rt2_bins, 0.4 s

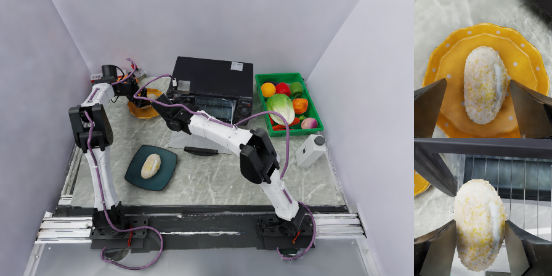R 419 83 157, 84 -7 -53, -7 -100 2, 58. L 594 288 62, 51 -64 -57, -78 -62 0, 87. Camera -120 11 855, 51 -3 -86, -2 -100 2

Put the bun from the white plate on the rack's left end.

0 139 128 107 128 128 128 91 128 128 123 128 128 129 0
